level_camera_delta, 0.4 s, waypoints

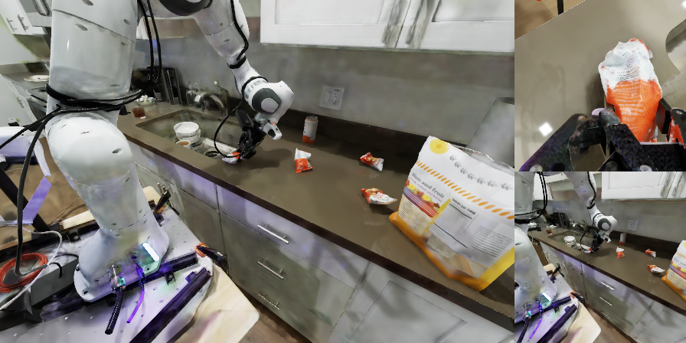R -83 454 766, -57 82 -4, -28 -14 95, 41. Camera 481, 0 57 82, 100 0 0

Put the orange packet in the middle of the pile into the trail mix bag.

R502473498509500494460
